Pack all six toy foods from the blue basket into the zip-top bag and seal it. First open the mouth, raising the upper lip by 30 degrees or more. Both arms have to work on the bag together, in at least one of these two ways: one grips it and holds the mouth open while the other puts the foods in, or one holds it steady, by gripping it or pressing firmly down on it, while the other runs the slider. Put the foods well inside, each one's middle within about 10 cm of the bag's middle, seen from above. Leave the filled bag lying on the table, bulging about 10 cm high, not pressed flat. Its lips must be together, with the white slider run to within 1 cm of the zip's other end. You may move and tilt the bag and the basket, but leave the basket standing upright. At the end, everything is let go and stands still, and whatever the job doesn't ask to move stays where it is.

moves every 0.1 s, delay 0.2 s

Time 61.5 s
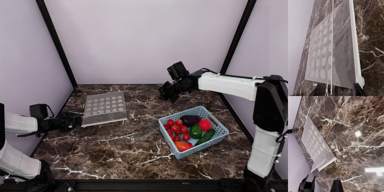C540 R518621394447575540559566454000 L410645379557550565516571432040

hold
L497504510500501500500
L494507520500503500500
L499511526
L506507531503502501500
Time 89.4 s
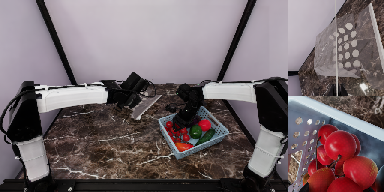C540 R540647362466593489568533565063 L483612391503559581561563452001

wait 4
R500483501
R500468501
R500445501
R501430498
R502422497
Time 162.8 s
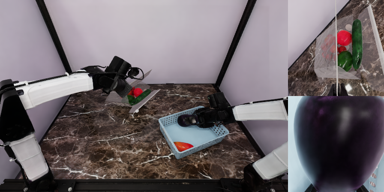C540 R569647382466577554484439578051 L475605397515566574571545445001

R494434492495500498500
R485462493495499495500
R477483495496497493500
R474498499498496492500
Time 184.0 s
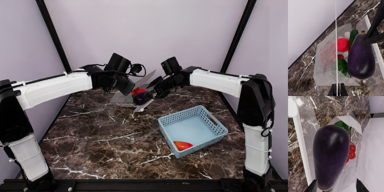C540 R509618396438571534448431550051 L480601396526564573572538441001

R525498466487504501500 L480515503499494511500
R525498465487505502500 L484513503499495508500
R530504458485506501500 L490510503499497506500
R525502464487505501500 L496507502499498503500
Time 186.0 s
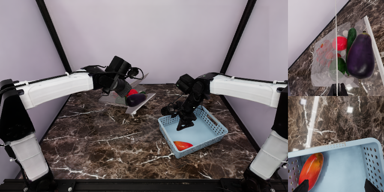C540 R536631356461592490486505599077 L474605398513566573571545446001

R513504477483508497500 L502499500
R512503479485507498500 L502499500
R511503479485507498500 L502499500
R512503479485507498500 L502498500
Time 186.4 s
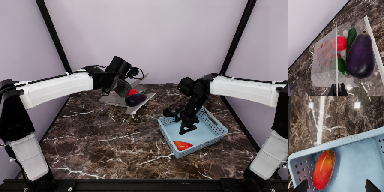C540 R539633352463591482495517598077 L474605398513566573571545446001

R511503479485507498500 L501499500
R511502480485507498500 L501498501
R510501482487505498500
R508500484489504499500
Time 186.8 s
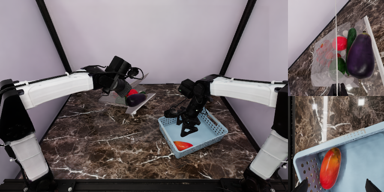C540 R540634349464591478500524597077 L474605398514566573571545446001

R507500486490503499500 L501499500
R506500487491502500500 L501498500
R506499488492502500500
R506500488492502500500
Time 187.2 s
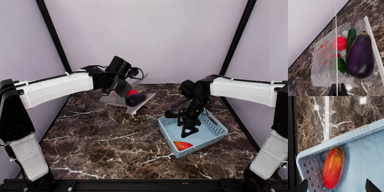C540 R541634349464590477501526597077 L474605398514566573571545446001

R506500489493502500500
R504499492495501500500
R501498495
R500498498
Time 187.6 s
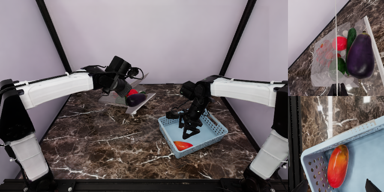C540 R542635346464589472503531595077 L474605398514566573571545446001

hold
hold
R499499502
hold
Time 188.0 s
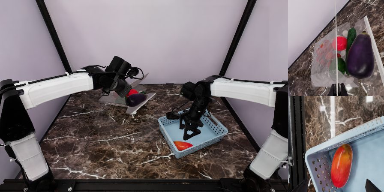C540 R542635345463588471503533594077 L474605398515566574571544446001

R499499502
R499499502
R499499502
R500499502
R500499502
R500499502
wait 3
R500514500500497500500 L499499501502501499500
R501529500499495500500 L499498502503502497500
R501529499498495500500 L499498501503502497500
R501538497497494500493 L497497501503503497500
R500540498497494500493 L494493500504503497500
R499535498498494501495 L494492500504503497500
R498531497498495501500 L494491500505503497500
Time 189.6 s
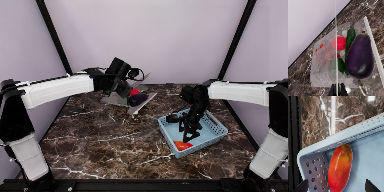C540 R543643345465588468500534594071 L475606398518564574572543445001

R496526497499497501500 L495491501505504496500
R495525494499497501500 L494490501506504496500
R495525493 L494489501506504496500
R495523493498498500500 L495488501506503497500
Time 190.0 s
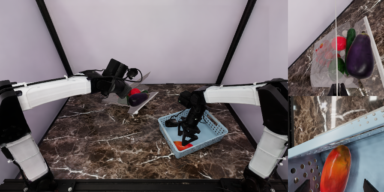C540 R543648345465588468498534594071 L474607398522563575572541445001

R495520492 L497488501505502498500
R495519491 L497488501505502499500
R496519490497499500500 L496489501504501499500
R496519490496499499500 L495489500504501500500
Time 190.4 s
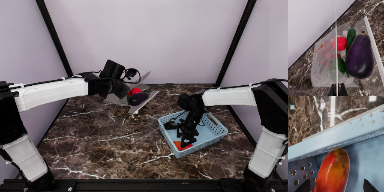C540 R541652345465588469497532595071 L474606399525561576572540444001

R497517491496499499500 L494490500503500500500
R497513492496500499500 L496491500
R498511491496500499487 L498494501
R499510490496500499487 L499498501
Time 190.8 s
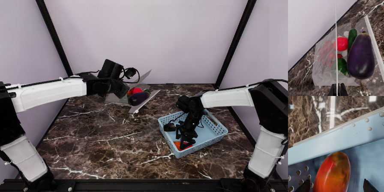C540 R541654345465588469497532595071 L474604398526559576572541444001

R499509489496499499479
R500509489496499499487
R500508491497499499480
R501507493498500499486
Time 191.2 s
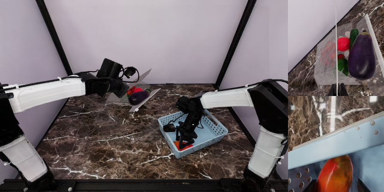C540 R540654343464588467496534594048 L474604398527559576572541444001

R501507493498500499488
R501506494498500499490
R501506494498499499490
R501506494498499499490
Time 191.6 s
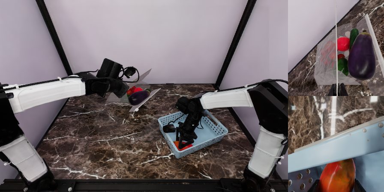C540 R540654343464587467497534594045 L474604398527558577572541444001

R501506494
R502506494
R502506494
R502506495
R502506495
R502506495
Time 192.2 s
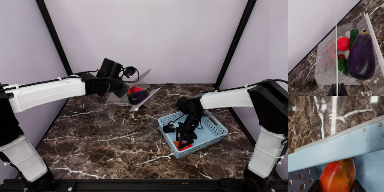C540 R540654343463587467497534594045 L473603399526558577572541444001

R502506495
R507493500
R511480504
R512458508
R512436511
R504423523506497501490
R499420527510494503490
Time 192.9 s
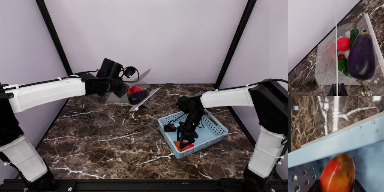C540 R541649344465587465498537593045 L473603399526558577572541444001

R493428534515491504490
R490438539517489504490
R487447546519488504490
R483455551520488504490
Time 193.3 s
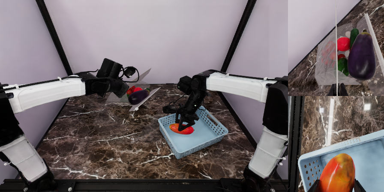C540 R536625355459588476490522597045 L473603399526558577572541444001

R484468548519489503490
R486474544519490502490
R490481537517491501490
R491485536520490500490
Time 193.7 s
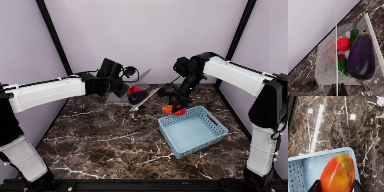C540 R528612370454588489479502598045 L473603399526558577572541444001

R491487536524490500490
R489488538528489500490
R483486542531488501490
R478485547534488502490
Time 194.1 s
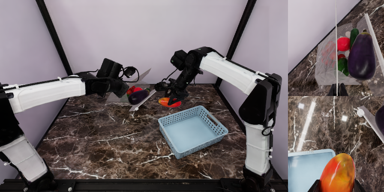C540 R526611377454589497472489595045 L473603399526558577572541444001

R475485550535488502490
R475487551535488502490
R474488553535488502490
R473487554536488503490
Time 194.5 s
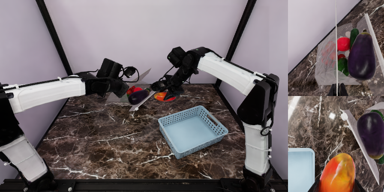C540 R520609386452587513462466586044 L473603399526558577572541444001

R473486554537489503490
R474486552535490503490
R477489547532491502490
R480491541527492501490
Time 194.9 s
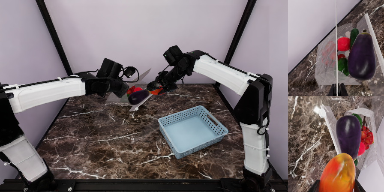C540 R513608397447579530455443569044 L473603399526558577572541444001

R486493532521495501490
R489492528518496501490
R490491525517497501490
R491492524516497501490
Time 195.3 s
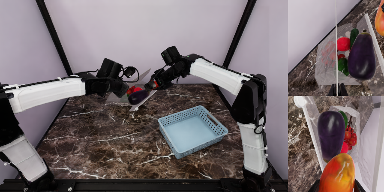C540 R508608405443572539451432554044 L473603399526558577572541444001

R492494523515498500490
R492495522514498500490
R493495522514499500490
R493494521513499500490
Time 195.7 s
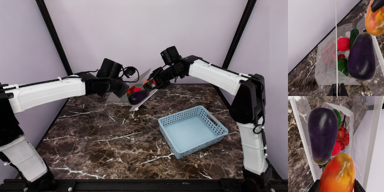C540 R506607408441568542450427547044 L473603399526558577572541444001

R494494519512500500490
R496494517510500500490
R497493515509501500490
R498492513508501500490
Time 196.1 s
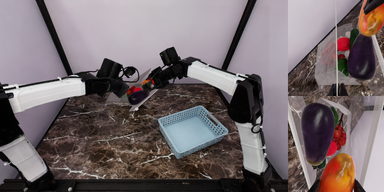C540 R505608410439566544449425542044 L473603399526558577572541444001

R499493512508502500490
R499493512507502500490
R499494512507502500490
R499494510506501500490
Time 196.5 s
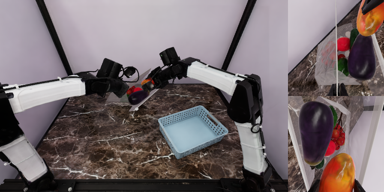C540 R504607411440565546449424541044 L473603399526558577572541444001

R499495507504501500490
R500496505
R500496503
R500495501
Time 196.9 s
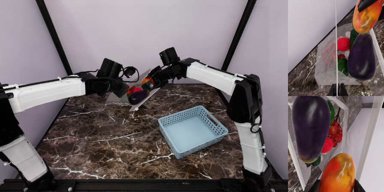C540 R504607413441564549449423538044 L473603399526558577572541444001

R499494501
R499493500
R499494500
R500496500
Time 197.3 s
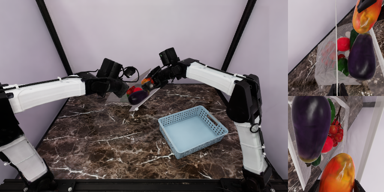C540 R504607413440563549449423538044 L473603399526558577572541444001

hold
hold
hold
R501502499
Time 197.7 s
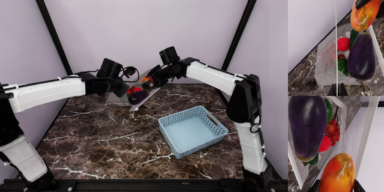C540 R504605414440562550450422537044 L473603399526558577572541444001

R501502498
R493511503499498500490
R486521507499496500490
R480528511499495500490
R476531512499494501490
R475524510500494501490
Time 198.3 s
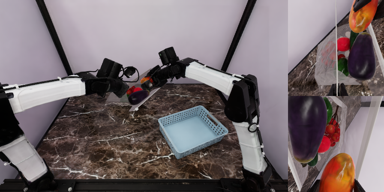C540 R502612416440564548448423538044 L473603399526558577572541444001

R475514509501495503490
R476507509502496503490
R477506508502497503490
R483505505501497502490
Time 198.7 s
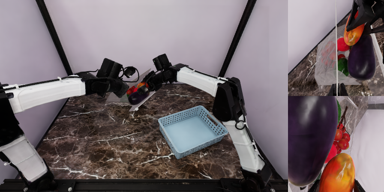C540 R496619420439564547447423537044 L473603399526558577572541444001

R490504501
R495503498500498501514
R497502497500498501514
R497501497500498501512
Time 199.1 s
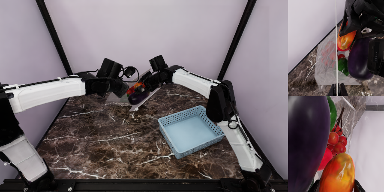C540 R493620422438564547448423536045 L473603399526558577572541444001

R497502497
R503495493
R509489489
R518482484499498501491
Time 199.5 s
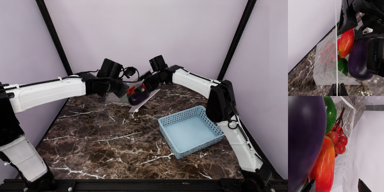C540 R493620422438563547448423536056 L473604399526559577572541444001

R525470480500498502491
R533460477501498502476 L499498501
R536456477502498503481 L499498501
R529464485502499502488 L499498501
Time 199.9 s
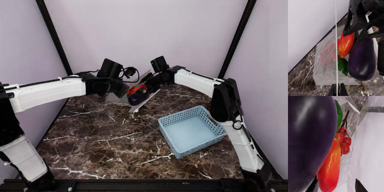C540 R498617416438565545446424537036 L473604398526559577572541444001

R518476491 L499498501
R508490494
R506501494
R505501494
